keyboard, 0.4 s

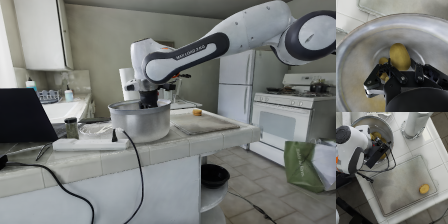R -72 209 731, 6 96 27, 67 16 -73, 68. Camera 243, -1 21 98, 100 3 0

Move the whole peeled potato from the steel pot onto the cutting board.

> r9 s5 x28
